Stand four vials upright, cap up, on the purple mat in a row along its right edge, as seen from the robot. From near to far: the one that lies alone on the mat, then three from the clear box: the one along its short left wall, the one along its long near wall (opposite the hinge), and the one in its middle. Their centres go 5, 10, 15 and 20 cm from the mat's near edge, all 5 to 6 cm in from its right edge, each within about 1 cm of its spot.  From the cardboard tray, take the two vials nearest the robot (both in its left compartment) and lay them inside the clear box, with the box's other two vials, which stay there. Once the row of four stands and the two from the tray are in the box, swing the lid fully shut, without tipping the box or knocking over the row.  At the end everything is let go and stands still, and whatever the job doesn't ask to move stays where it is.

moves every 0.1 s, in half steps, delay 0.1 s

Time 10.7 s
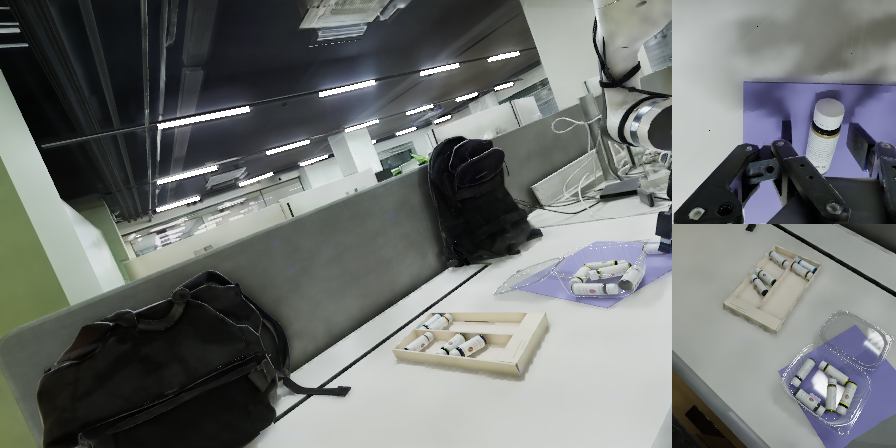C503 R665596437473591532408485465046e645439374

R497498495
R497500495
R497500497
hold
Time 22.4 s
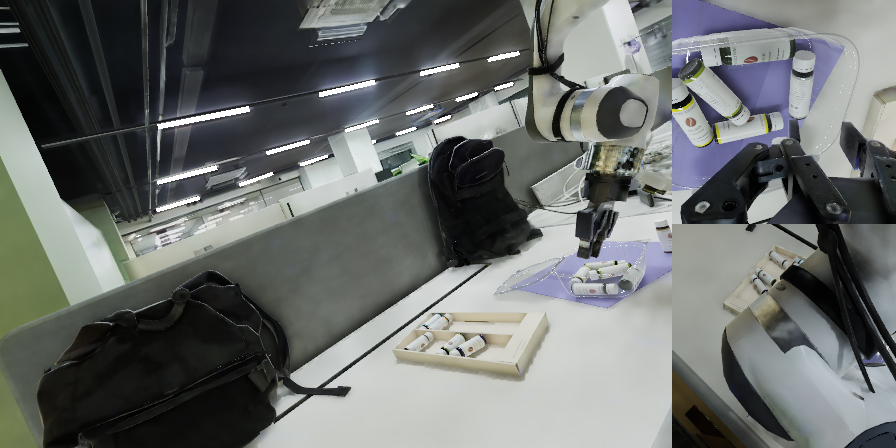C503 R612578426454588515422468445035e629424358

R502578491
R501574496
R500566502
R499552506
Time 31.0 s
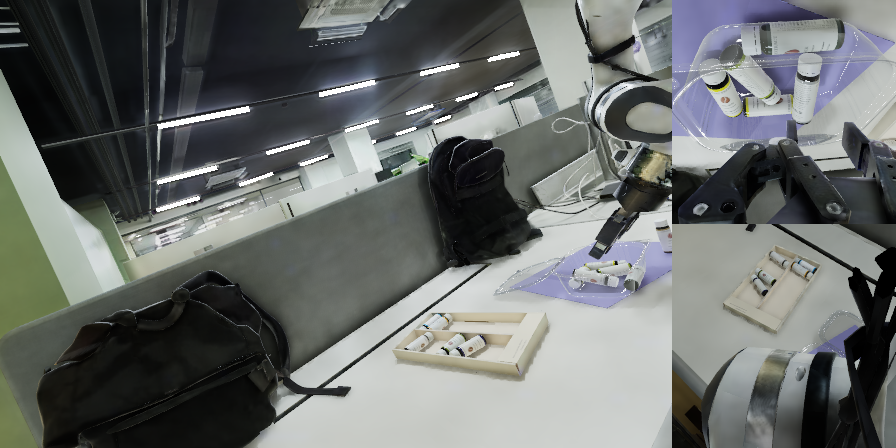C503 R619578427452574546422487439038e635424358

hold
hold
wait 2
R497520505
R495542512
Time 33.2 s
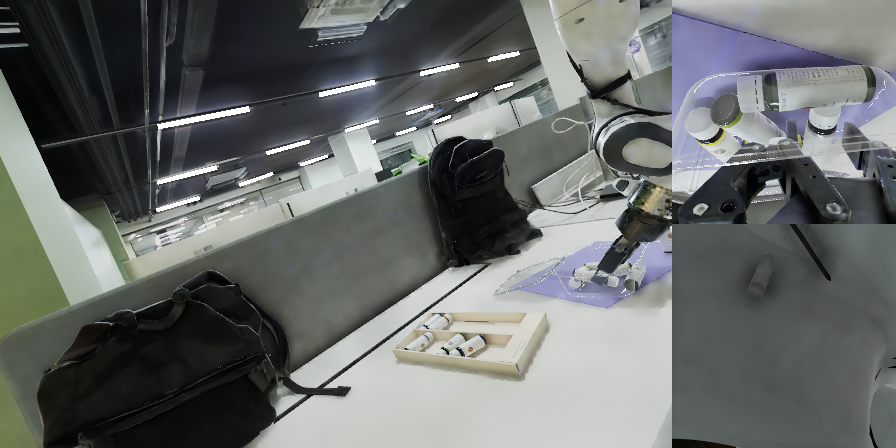C503 R616593430452575547421488439038e629434371

hold
hold
hold
hold
R498498500500500502462
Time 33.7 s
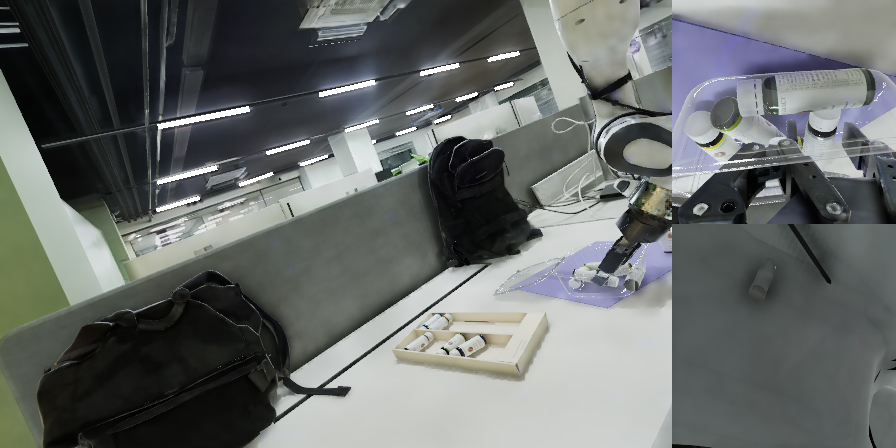C503 R617593430452575546421487440038e629435371

R498498499500500502462
R500500498500500500465
R500500498500500500474
R501500498500500500477
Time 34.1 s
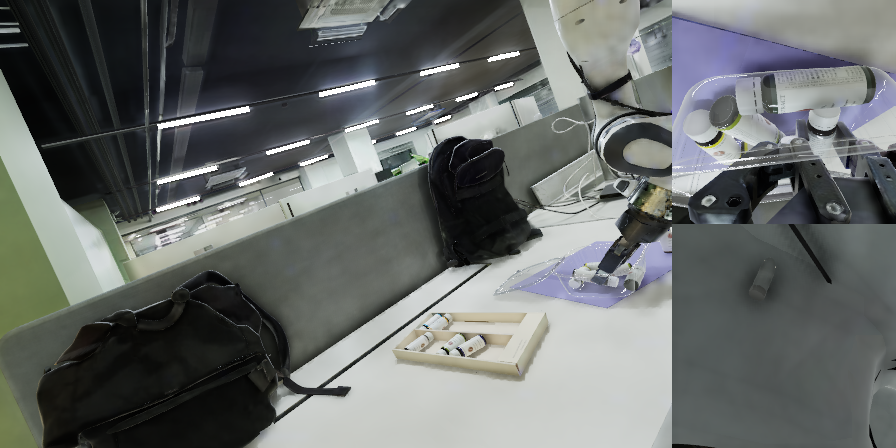C503 R616593430452574547421487440023e629434371

R501500498500500500477
R501500498500500500477
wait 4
R505478495
R508456490
R517410487492498494490
R523364486486496487490
R534336496480494476490
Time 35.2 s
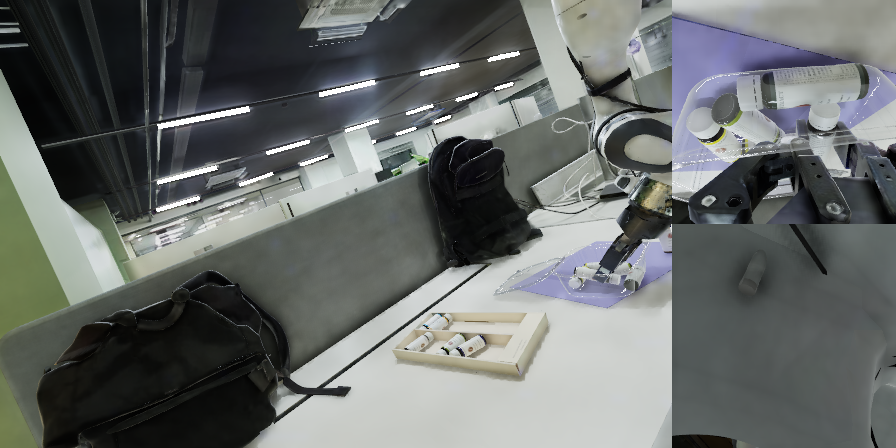C503 R618590429452576544421485440023e629432367

R540324503478494470490
R538344505477492466490
R536370503477492466490
R538402503477494466490
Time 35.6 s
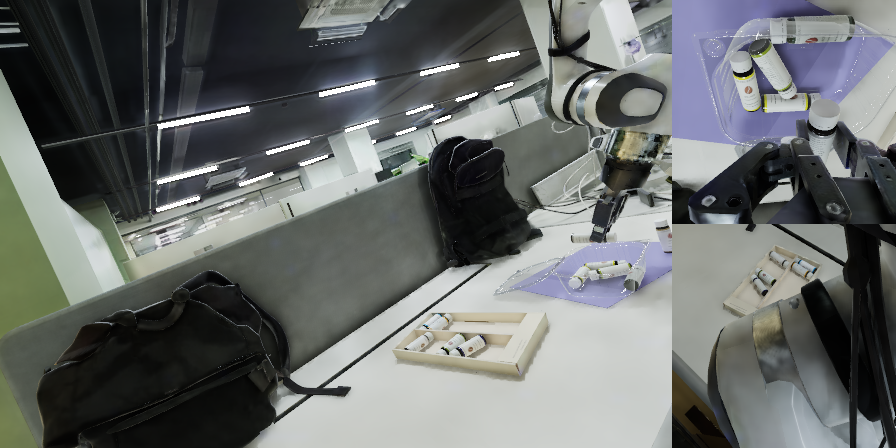C503 R624570431461587531422487438023e630420351

R541424506475494467490
R548438513475492465490
R552442520472492464490
R559446531465488457490
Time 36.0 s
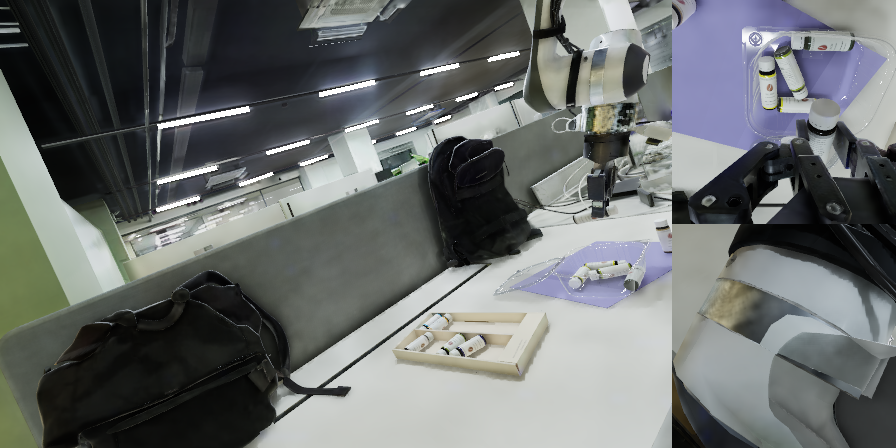C503 R631560432476596516424492436023e631415343

R568448543459484450490
R577460555452482440490
R584478566448482432490
R586504572445482427490
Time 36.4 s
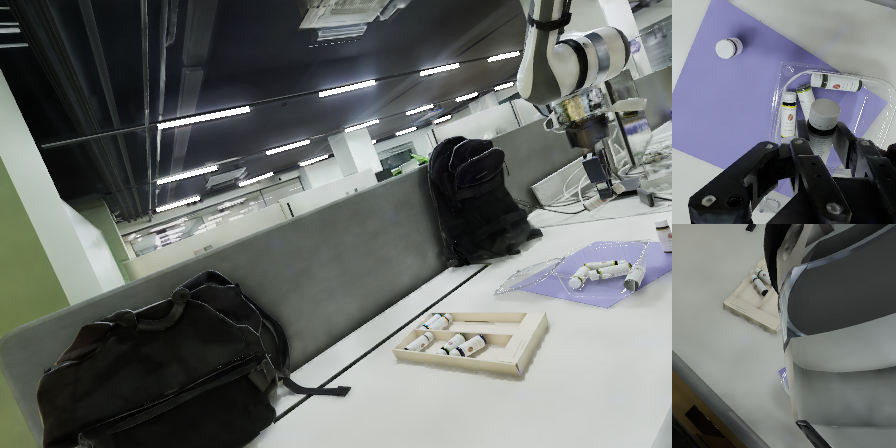C503 R641552434499600493428495430023e630417345

R585524578444482425490
R581544579443484421490
R580556581443484421490
R575576578443486419490
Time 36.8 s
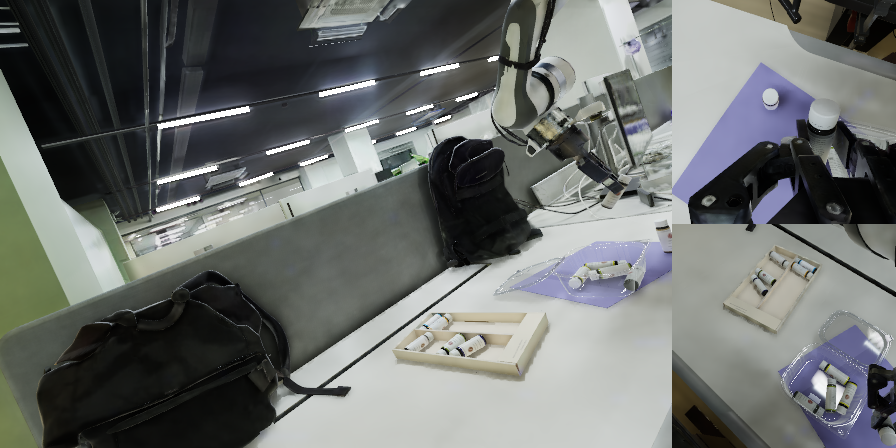C503 R652554439533588466434497425023e622429362

R569592578443486419490
R555608571449488426490
R541620564455490433490
R526606553470492452490
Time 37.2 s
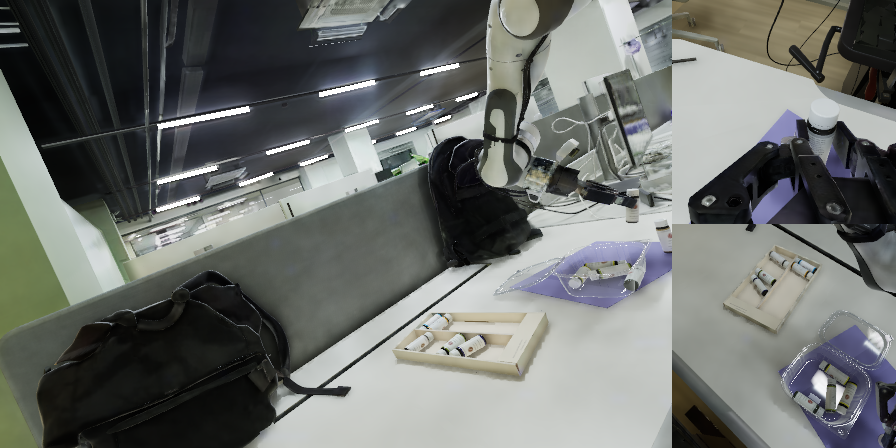C503 R661567444561559447436496423023e612457382

R516588548484494467490
R508556541493494481490
R502530534499496488490
R499512529501498494490
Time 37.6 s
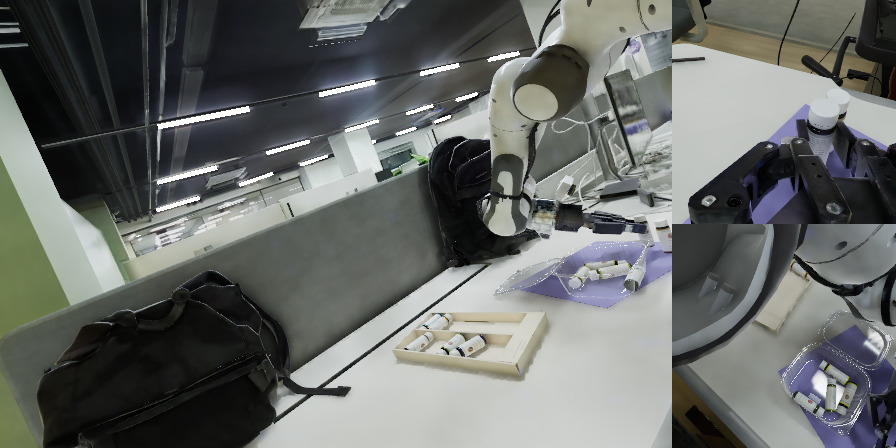C503 R663583447571542443438497421023e609484390

R499506523
R500506516
R501506512
R500504508
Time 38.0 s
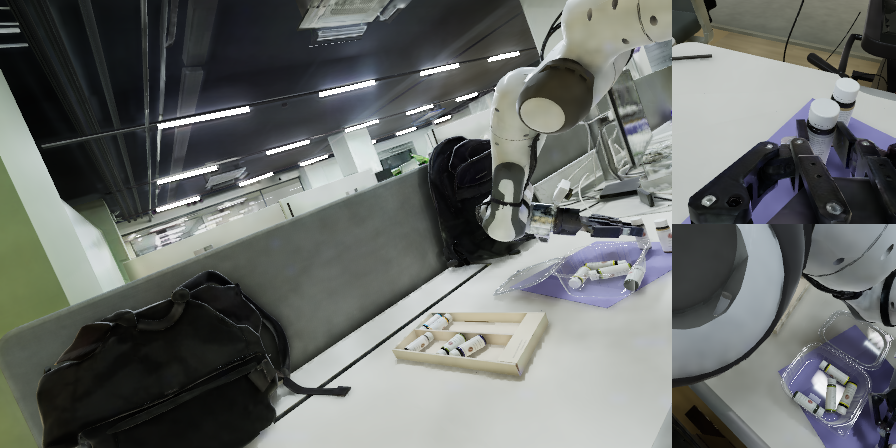C503 R663584450572541444439499421023e610488390

R499502506
R499502506
R499500506
R499500506
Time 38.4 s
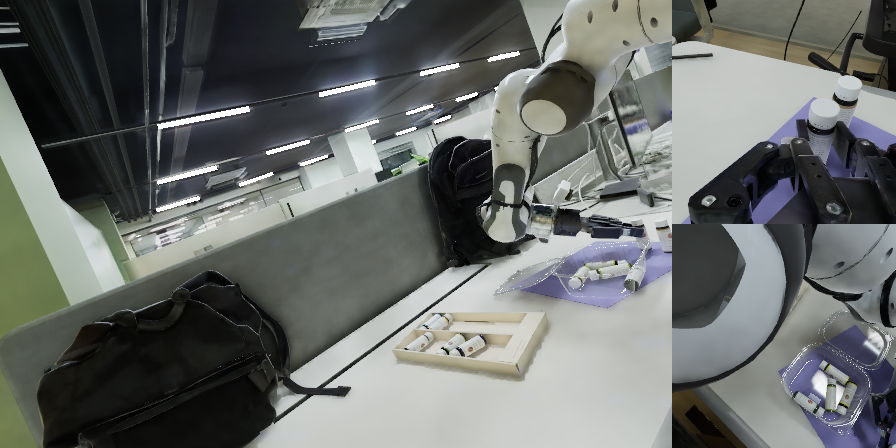C503 R663584450572541444439499421023e610489390

R499500504
hold
hold
hold
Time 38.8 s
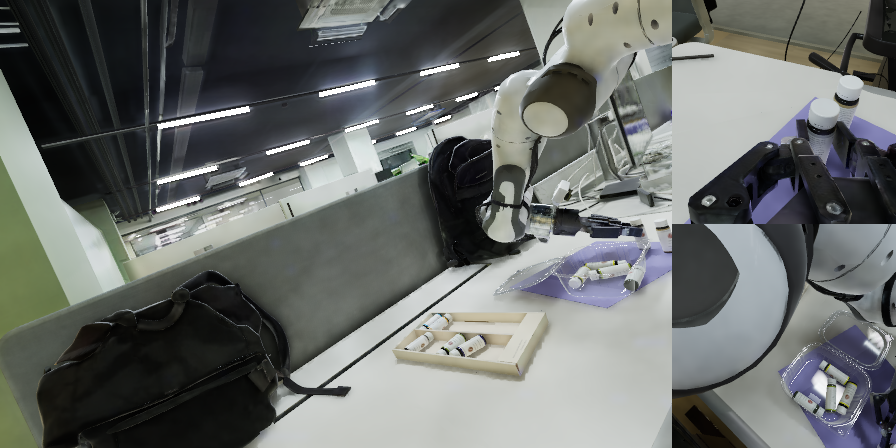C503 R663584451572540444438499421023e611490390

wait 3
R500502500
R500504500
R500506500
R500506500
R500504500
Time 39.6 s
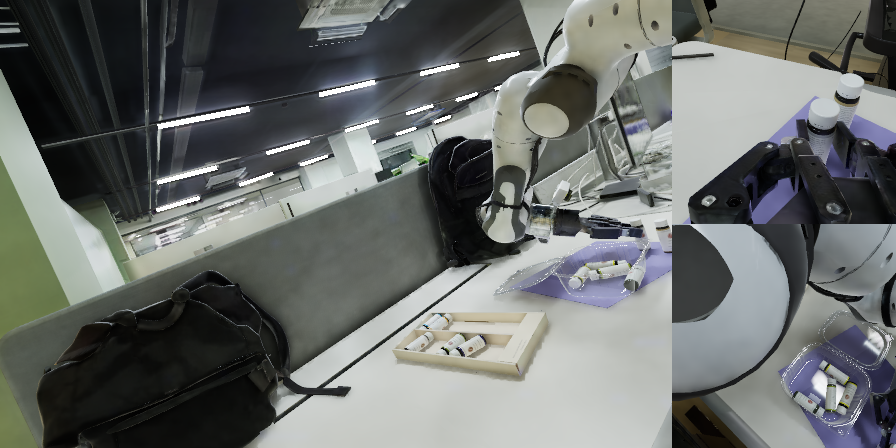C503 R663585451572540443438499421023e611491391

hold
hold
hold
R500500500500500500514
R500500500500500500512
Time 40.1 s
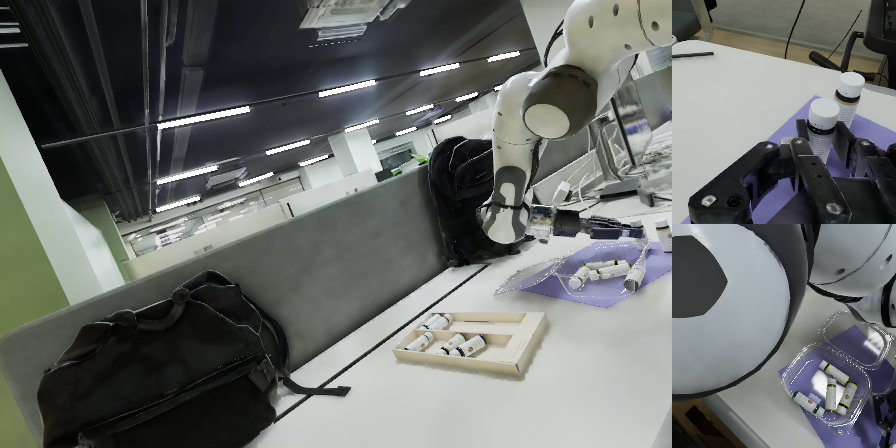C503 R663585451572540443439499421023e611491391

R500500500500500500512
R500500500500500500506
hold
hold
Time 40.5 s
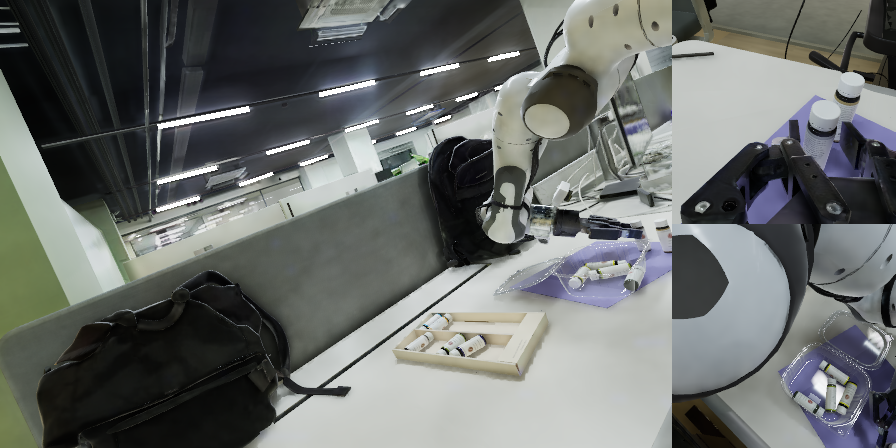C503 R663585451572540443438499421035e611491391

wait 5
R493482504
R488464509
R481442513499500506500
R475424516497498511500
R462420503487494540500
R448424488478490569500
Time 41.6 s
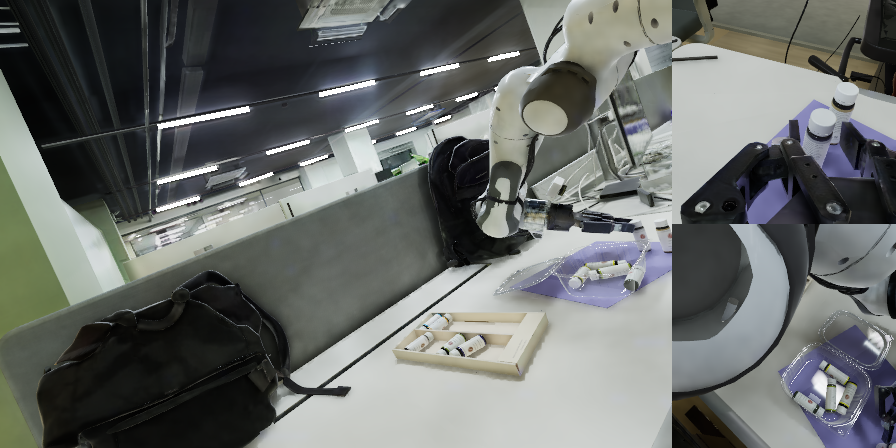C503 R661579453571542444440495420035e611488390

R435442462473484591500
R430458443472480604500
R426476428478472611500e561306454
R422486416482468612500e570314443
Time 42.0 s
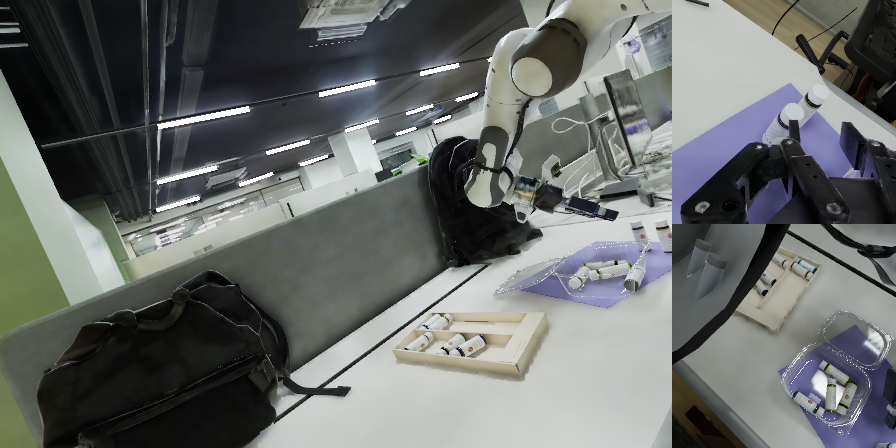C503 R653572452555559441456461419035e614472389

R419496407490462612500
R418498401496458610500
R416504395506454606500
R415506391511452604500
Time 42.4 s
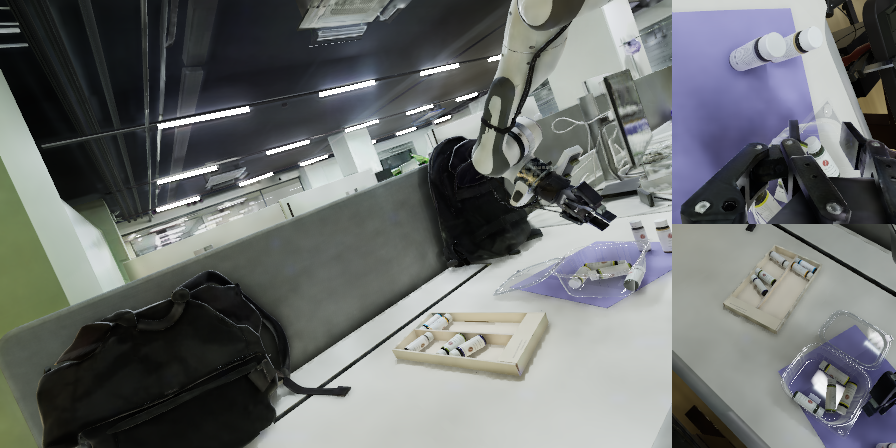C503 R642572444526578443500441419035e625453383

R417514389520450598500
R421518390524452591500
R439516404523462568500
R458512420520472549500
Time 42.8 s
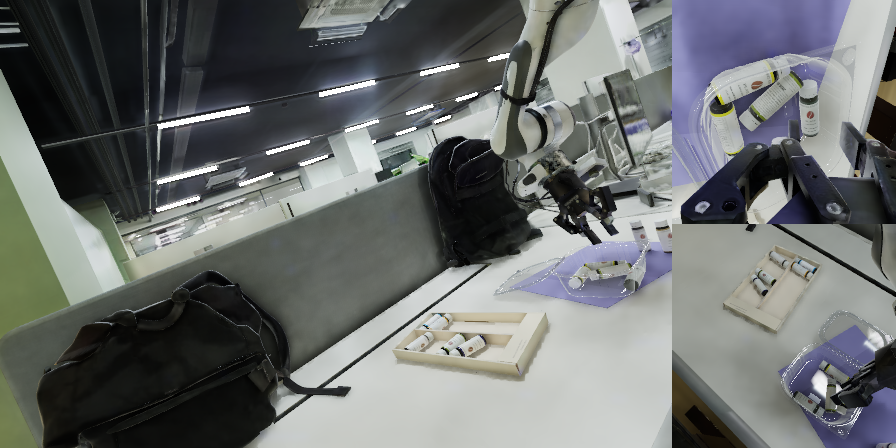C503 R630576433496587451547458422035e634439375

R476504444515484527500
R485498465512492516500
R492494477510498508500
R494494483507500504500
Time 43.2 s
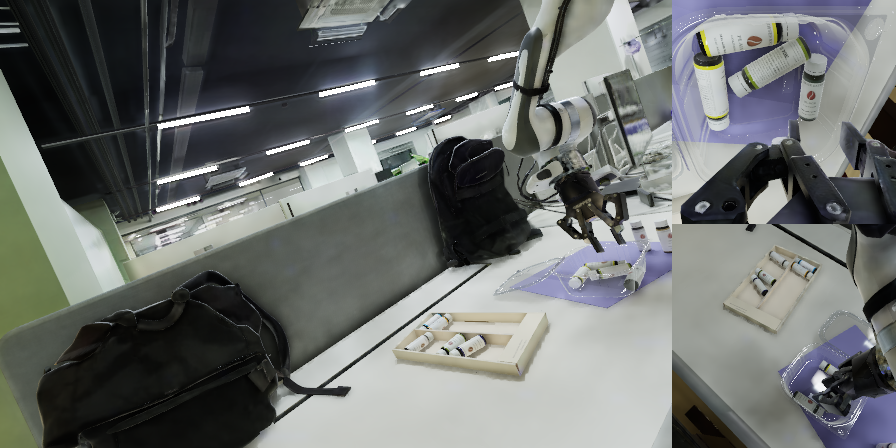C503 R626578427487588455560470426035e637435371

R496494484507502502500
R497494486507502502500
R498494484
R501496485
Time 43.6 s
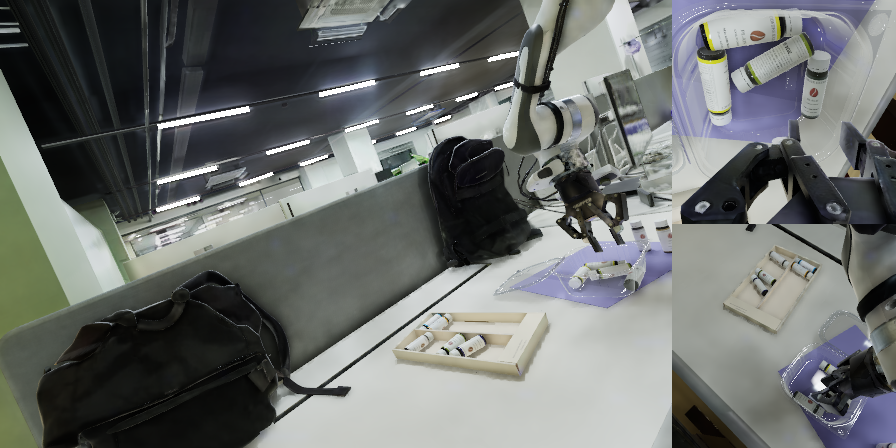C503 R626577426486589457560473425035e637434370

R501498489
R503500495
R502502500
R500504502
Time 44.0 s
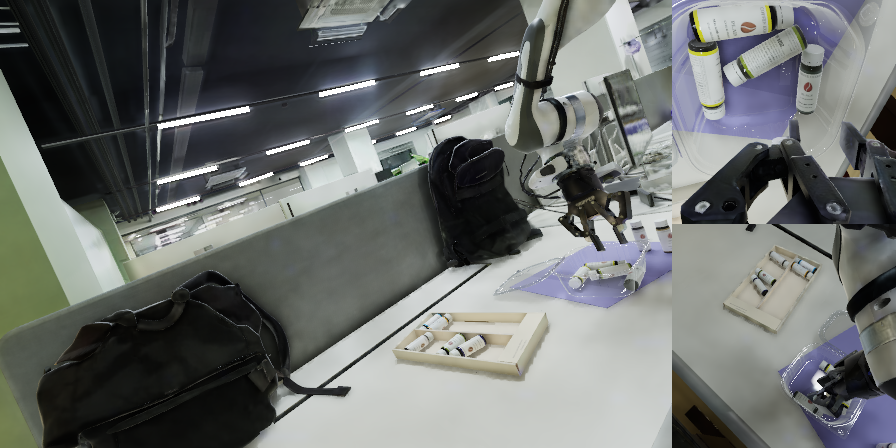C503 R626577424485590458560474424035e637432368

R501504504
R501504504
R501504504
R501504504
R499504504
R499504504
R499504504
R499504504
R499504504
R499504504
R499504502
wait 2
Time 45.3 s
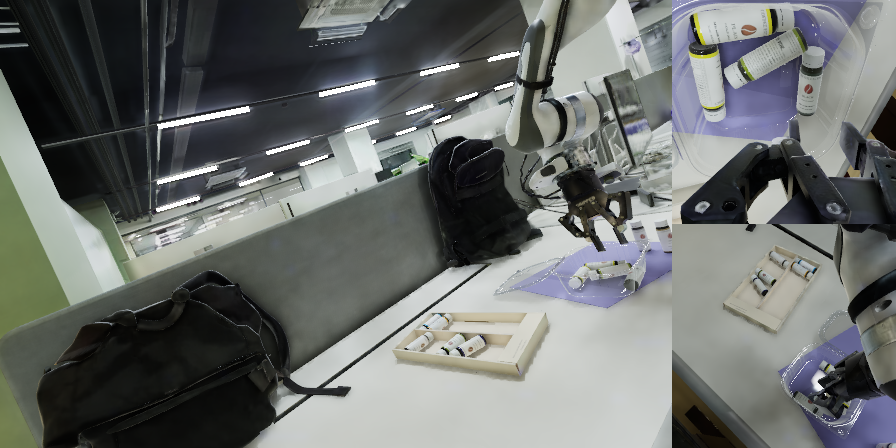C503 R626577425485590458560474424035e637432368

hold
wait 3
R504516499
R506534499
R505550497
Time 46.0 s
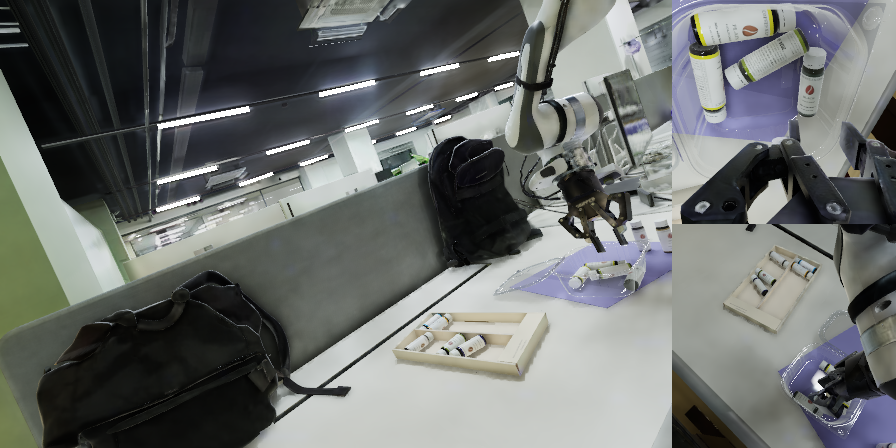C503 R626578425485589458560474424035e637433369

R505560497
R501556498
R501546498
R500534500
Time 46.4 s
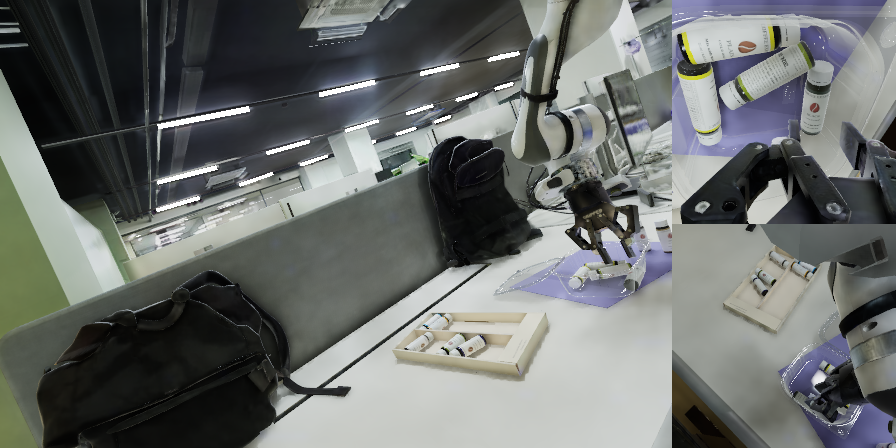C503 R627585423485589457560474424035e637436372

R500526500
R500518500
R500514500
R500512500
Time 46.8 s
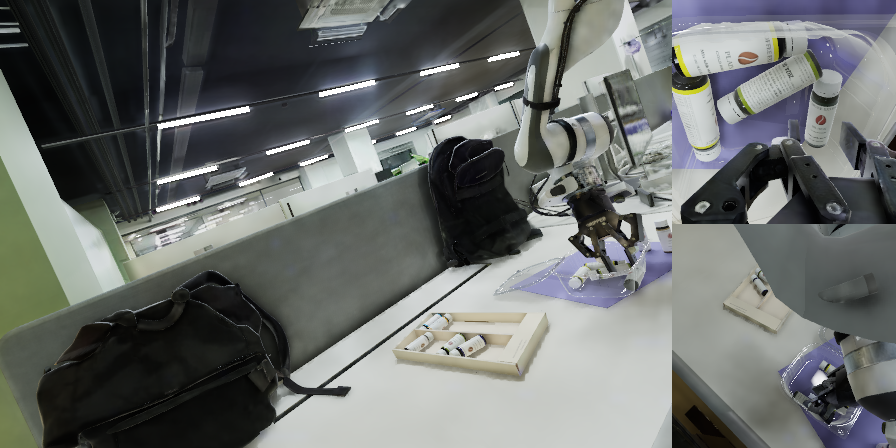C503 R626589423485589457560474424035e637439374

R500510500
R500508502
R500506502
hold
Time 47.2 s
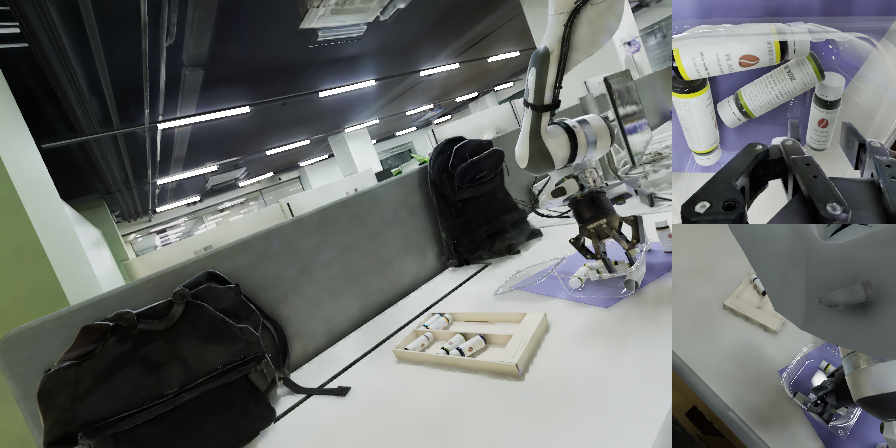C503 R626590423485589457560474424035e637439375

hold
hold
R499504502
R497506503
R497506503
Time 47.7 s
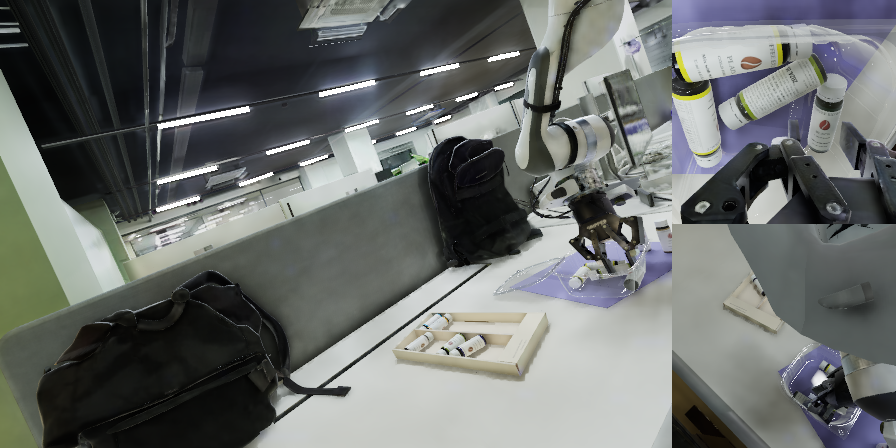C503 R626591423485589458560474424035e637439375

R499506502
R500506502
R500504502
R497504503
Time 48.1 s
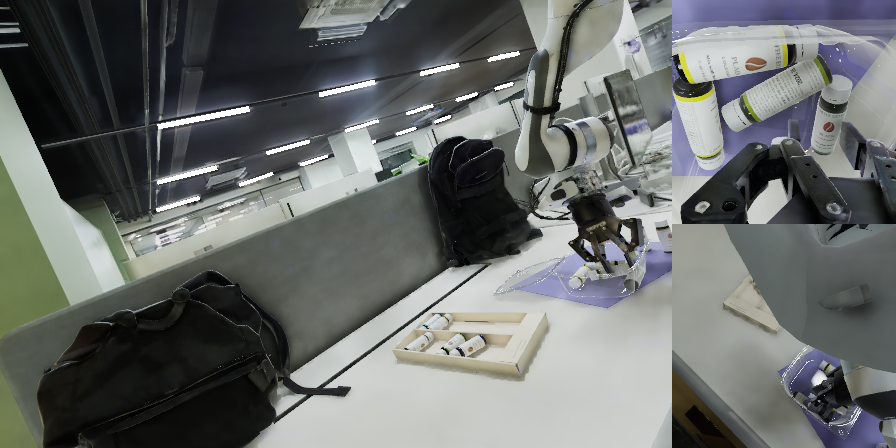C503 R626592423485589458560474424035e637440376

R495504505
R490506509
R486506512
R485508514
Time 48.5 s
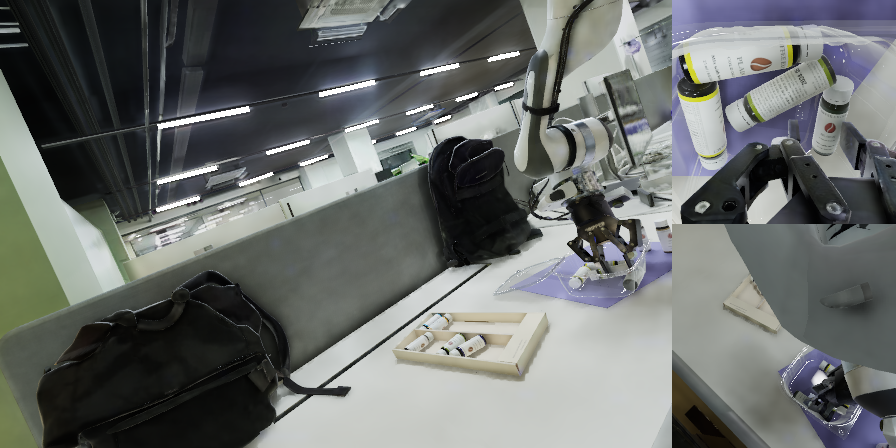C503 R625592424485590458560474424035e637440376

R483510515
R481510513
R479512514
R478512512
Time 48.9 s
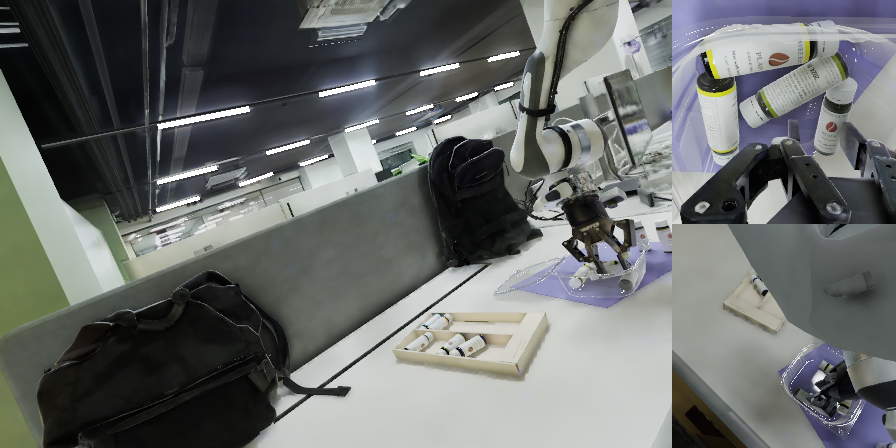C503 R624592426486590459561475425035e636441376

R480512509496504499500
R484512504494504499500
R489510499494506499500
R492510494494506499500
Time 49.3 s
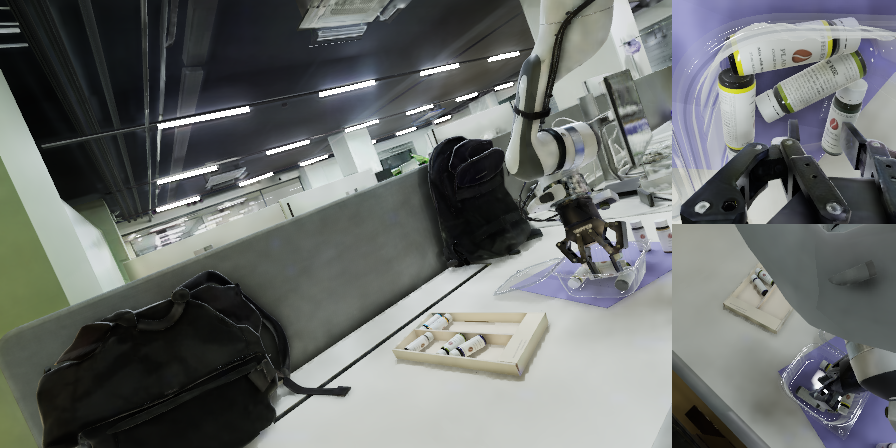C503 R622592429486590460562476425035e635442377

R494510491494506499500
R500500500500500500500
hold
hold
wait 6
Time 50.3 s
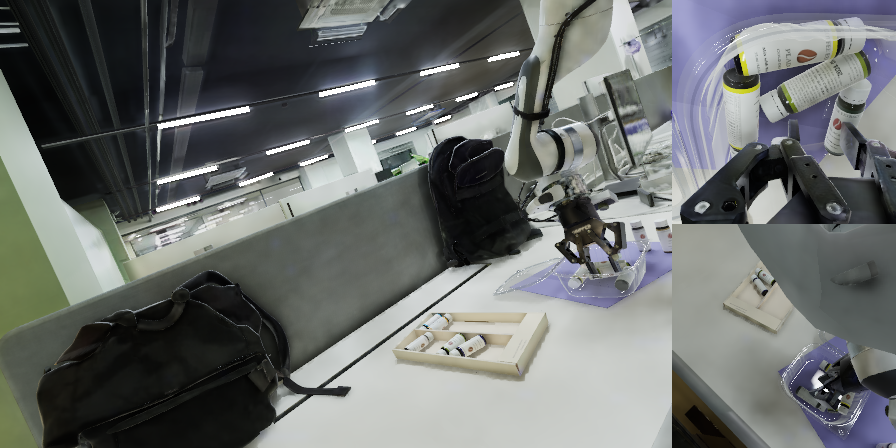C503 R621592429486590460562476425035e635442377

hold
hold
hold
hold
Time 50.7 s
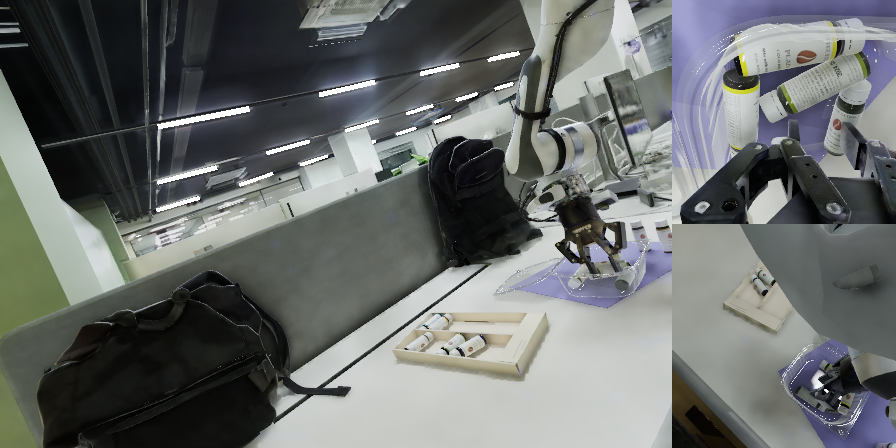C503 R622592429486590460562476425035e636442377

hold
R502488500
R501474498
R517472492
R531470484
R538472478
R538474472
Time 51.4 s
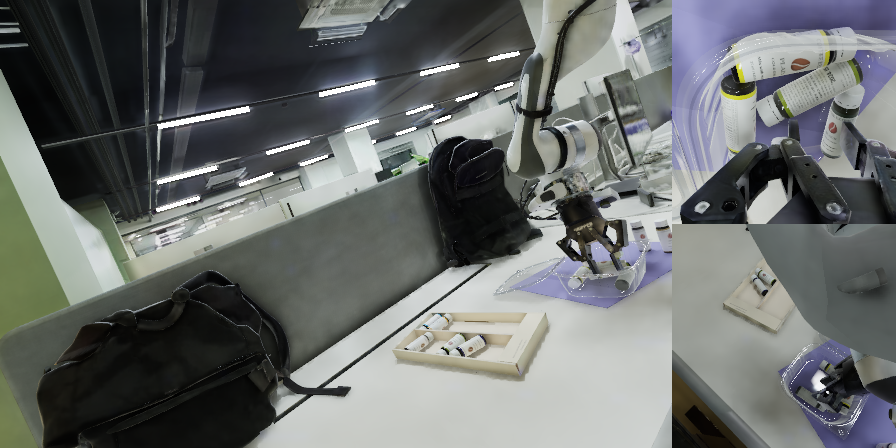C503 R624591430486591460562476425035e637442377

R526476473
R515476478
R506478482
R504478484
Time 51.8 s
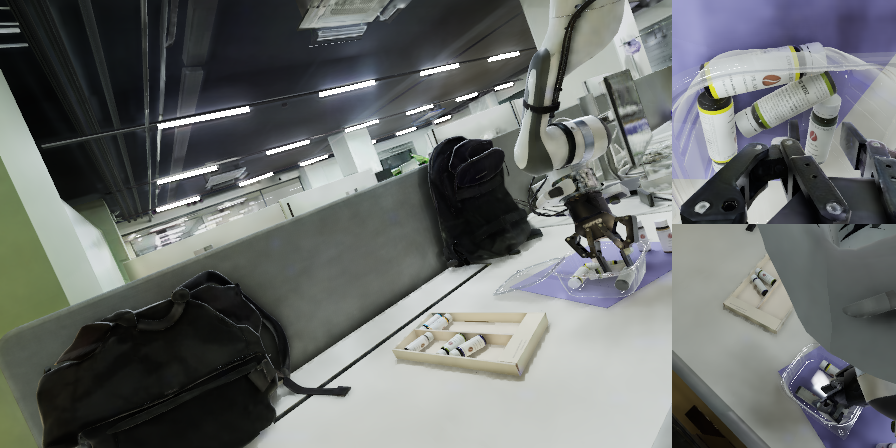C503 R628591428486590460560476424035e639441376

R502480485
R503480487
R503482489
R502486491
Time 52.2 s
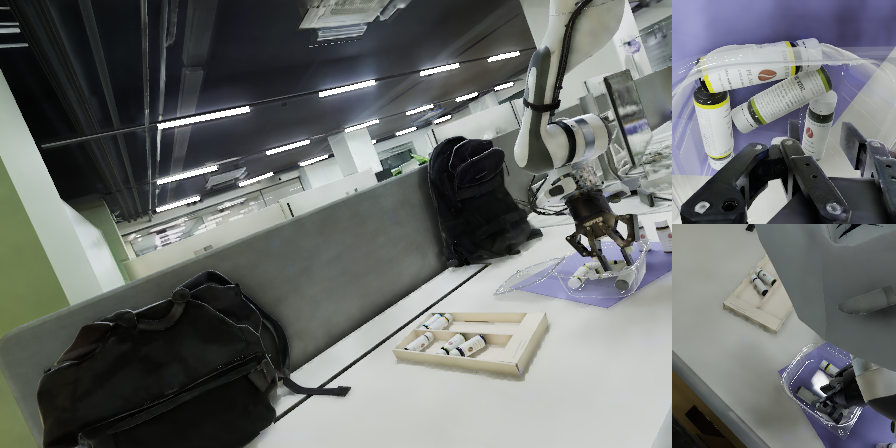C503 R628590427486591460561476425035e638440375

R501490494
R499496496
R497500497
R496502499
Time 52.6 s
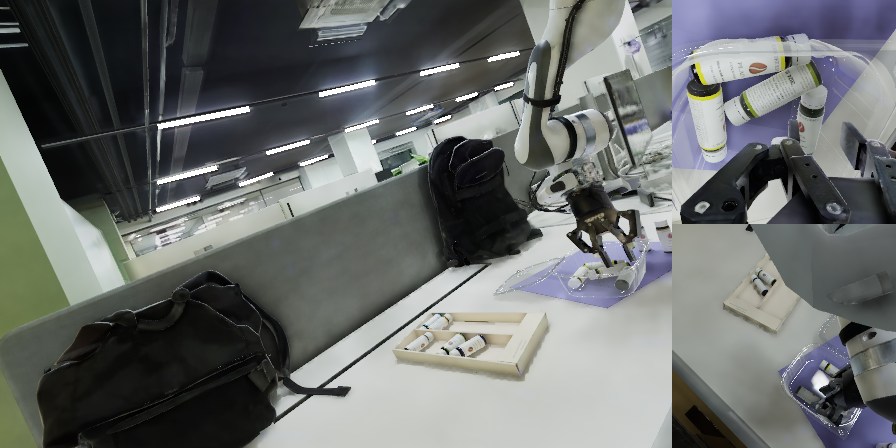C503 R629588426487591460562476425035e638438374

R496502501
R497502503
R497502503
R497502505
R497502505
R497502505
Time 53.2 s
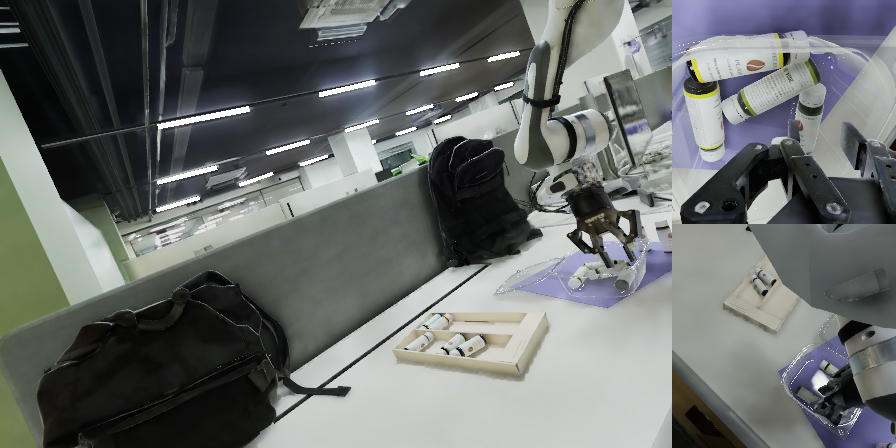C503 R628588426487591460562476425035e638438374

R499502504
R499502504
R499502504
R500504502
R500504502
R500504500
R500504500
R499516502498506499500
R495526505496508499500
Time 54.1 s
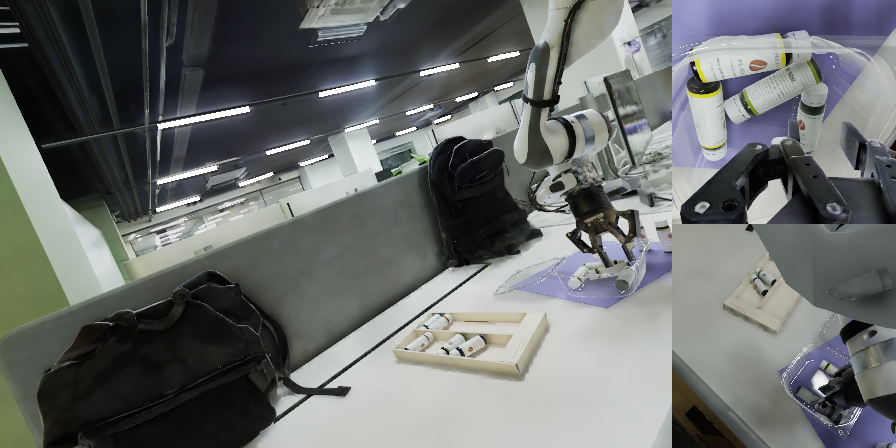C503 R628588426486590460562476425035e638438374

R497532503496508499500
R496534501497506497500
R498530500497506497500
R498522500499504496500
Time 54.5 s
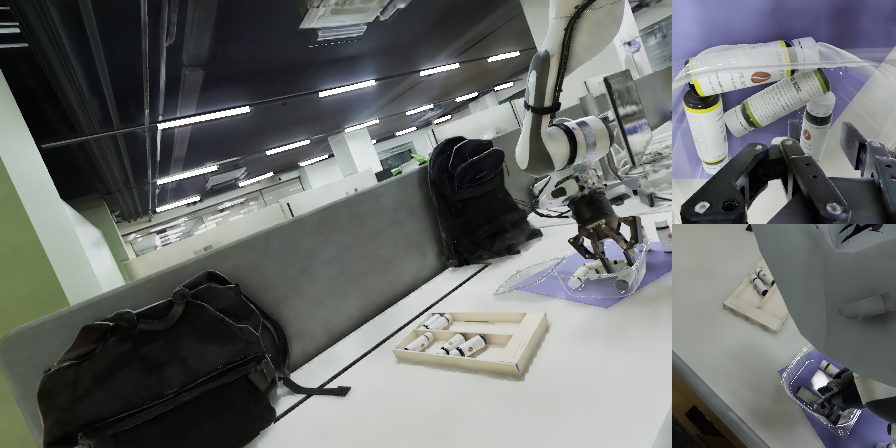C503 R628592426485589458561475425035e638441376

R497516503501504496500
R497512505501504496500
R499508504503504495500
R499506506503504495500
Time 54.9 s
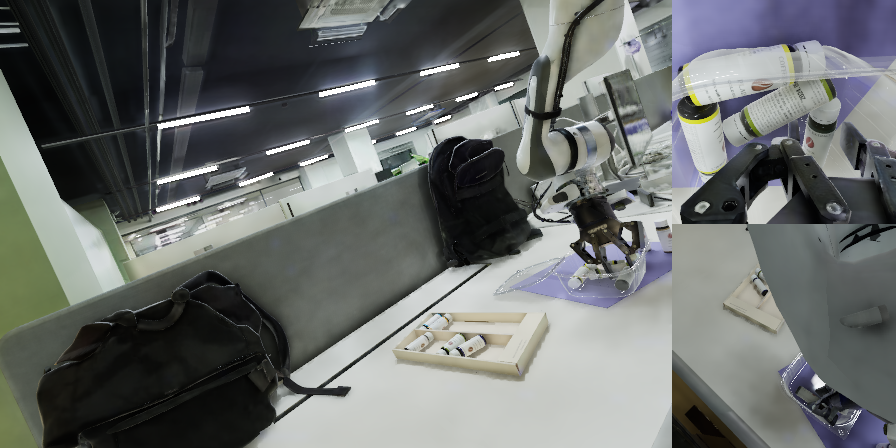C503 R627594425485589457561474425035e638443378

R499504506503506495500
R499504506503506495500
R499504504503506495500
R499504504
R501504504
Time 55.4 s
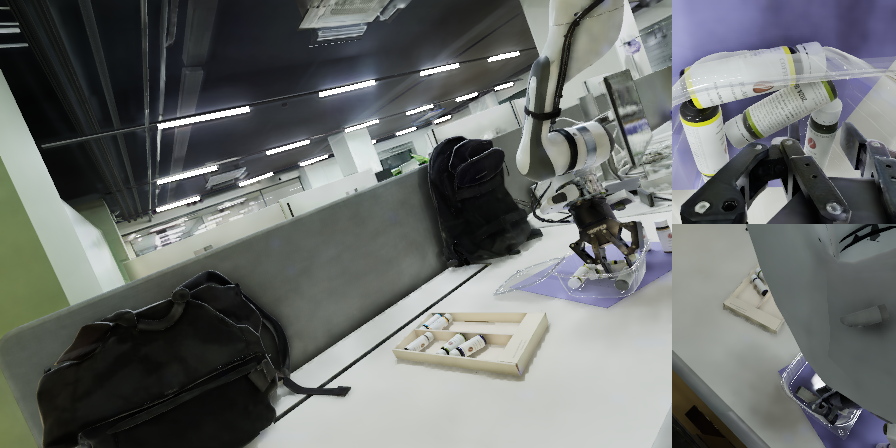C503 R627594426485589457559474424035e638443378

hold
hold
R503500497
R501500496
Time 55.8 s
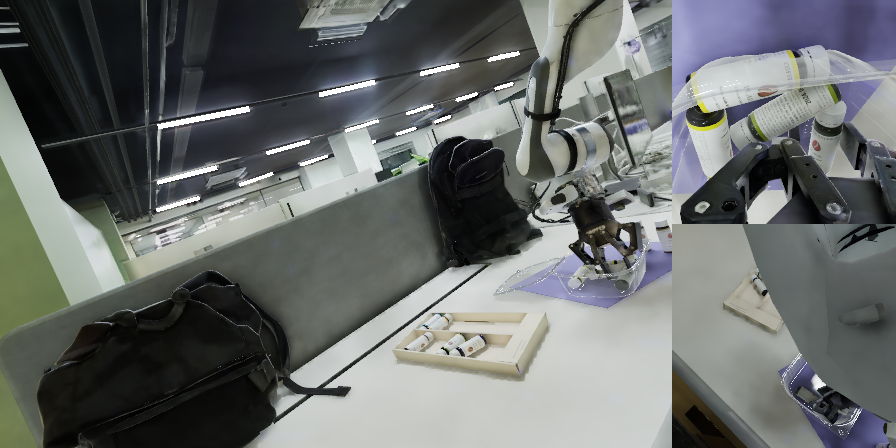C503 R627595427485590458558474423035e638443378

R501500496
R501500496
R501500496
R501498496
R501498496
R501498496
R501498496
R501498496
R501498496
R501498496
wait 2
